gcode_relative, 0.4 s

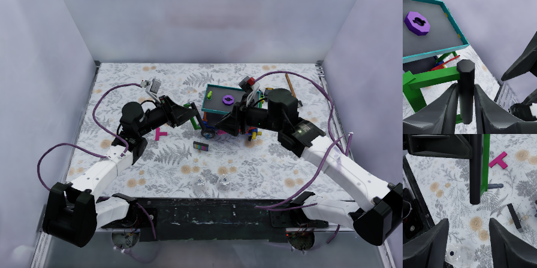R 233 -23 285, 41 87 -26, 78 -48 -39, 38. L 282 71 272, 54 -84 4, -61 -36 71, 14. Camera -194 36 937, 50 1 -86, 0 -100 -1

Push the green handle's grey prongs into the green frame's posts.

T1 G91 G1 X-0.3 Y0.2 Z0.0 A-0.1 B0.0 C0.2 S37.4
T2 G91 G1 X-0.8 Y-7.7 Z5.5 A-2.6 B0.6 C-1.5 S0.0
